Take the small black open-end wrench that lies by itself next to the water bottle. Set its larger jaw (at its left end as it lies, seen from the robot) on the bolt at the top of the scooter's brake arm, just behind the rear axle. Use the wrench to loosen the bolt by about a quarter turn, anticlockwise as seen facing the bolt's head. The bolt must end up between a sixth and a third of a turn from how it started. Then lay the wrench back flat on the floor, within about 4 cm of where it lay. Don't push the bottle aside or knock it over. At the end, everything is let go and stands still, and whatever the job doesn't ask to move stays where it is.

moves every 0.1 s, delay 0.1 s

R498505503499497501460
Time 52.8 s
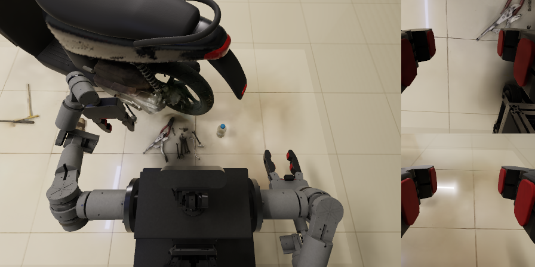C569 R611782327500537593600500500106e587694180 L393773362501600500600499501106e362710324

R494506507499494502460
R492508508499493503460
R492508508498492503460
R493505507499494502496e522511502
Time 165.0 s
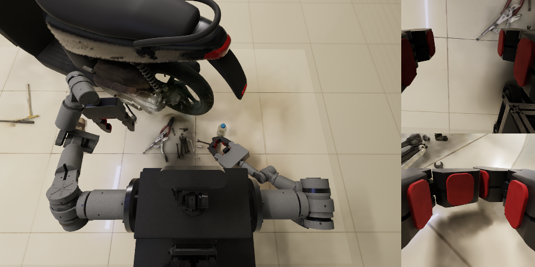C569 R524851369444551565576500565001e630753263 L393773362501600500600499501106e362710324

hold
hold
hold
hold
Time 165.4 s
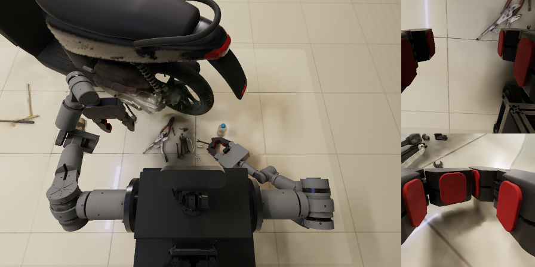C569 R524851368444551565576500565001e630753263 L393773362501600500600499501106e362710324

hold
hold
hold
hold
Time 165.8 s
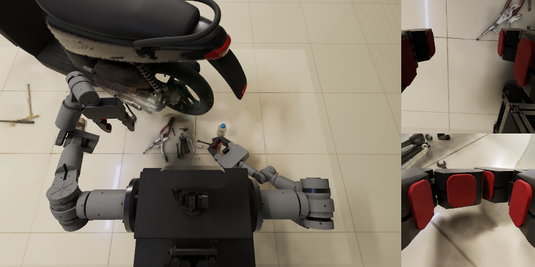C569 R523851368443551565575500566000e629753263 L393773362501600500600499501106e362710324

hold
hold
hold
hold
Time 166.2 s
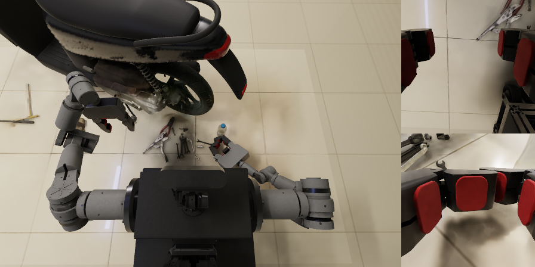C569 R524851368444551565576500565001e630753263 L393773362501600500600499501106e362710324

hold
hold
hold
hold
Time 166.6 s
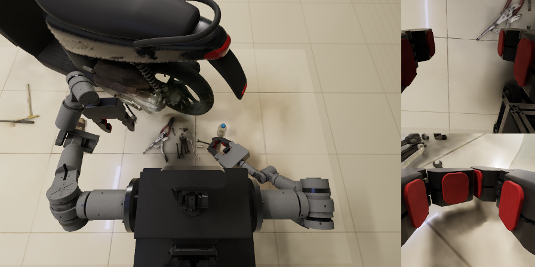C569 R524851368444551565576500565001e630753263 L393773362501600500600499501106e362710324

hold
hold
hold
hold
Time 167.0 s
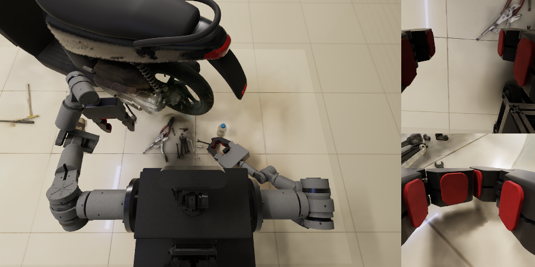C569 R524851368444551565575500566001e630753263 L393773362501600500600499501106e362710324

hold
hold
hold
hold
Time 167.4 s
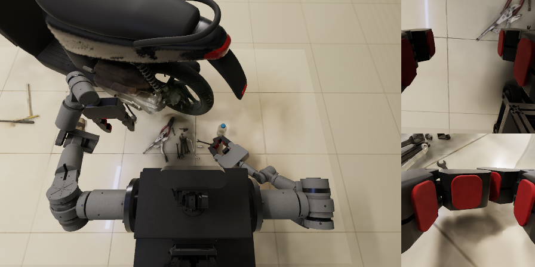C569 R524851368444551565576500566000e630753263 L393773362501600500600499501106e362710324

hold
hold
hold
hold
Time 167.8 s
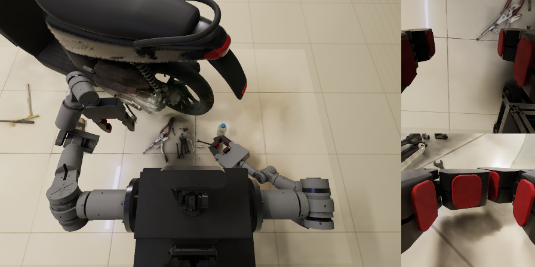C569 R525851368444551565576500565001e630753263 L393773362501600500600499501106e362710324

hold
hold
hold
hold
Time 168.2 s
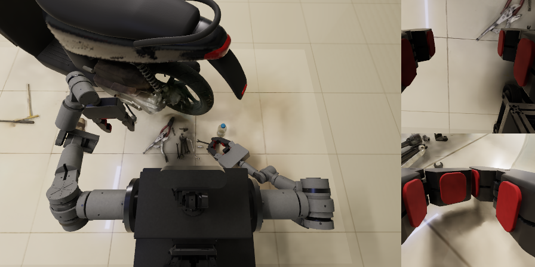C569 R524851368444551565576500565001e630753263 L393773362501600500600499501106e362710324

hold
hold
hold
hold
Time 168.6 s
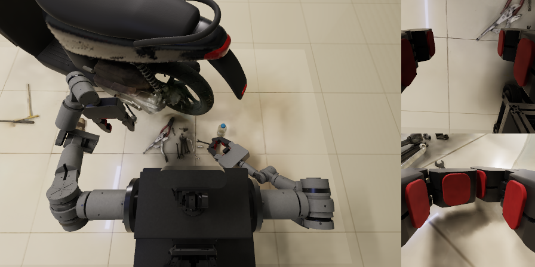C569 R524852368444551565575500566001e630753263 L393773362501600500600499501106e362710324

hold
hold
hold
hold
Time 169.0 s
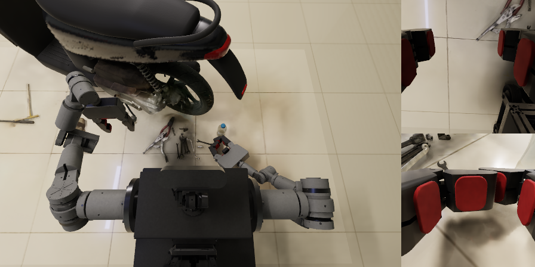C569 R524851368444551565576500566001e629753263 L393773362501600500600499501106e362710324

hold
hold
hold
hold
